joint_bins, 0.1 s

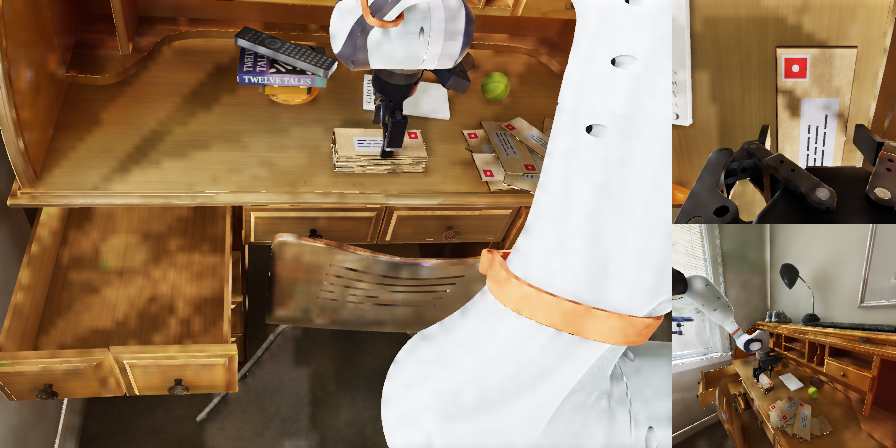R joints -21 36 6 -110 -6 145 -89, 605 -161 47, 0 0 -100, -98 22 0, 85. Camera -70 233 713, 58 -29 -76, -32 -94 11

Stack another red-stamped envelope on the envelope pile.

128 128 128 128 128 128 128 255
